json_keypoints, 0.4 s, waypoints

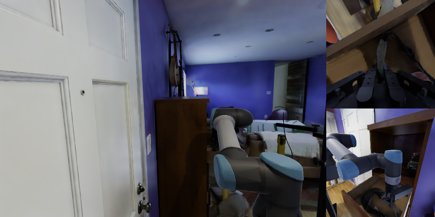R 853 302 -58, 5 -1 -100, -22 -98 0, 8. Camera -618 133 478, 90 43 -12, 43 -90 -3
{"arm": {"points": [846.7, 302.7, 61.4, 856.0, 315.3, -58.4, 849.8, 288.0, -58.5]}}

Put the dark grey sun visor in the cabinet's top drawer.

{"arm": {"points": [846.6, 300.5, 53.0, 854.0, 309.6, -66.8, 849.5, 290.1, -66.9]}}
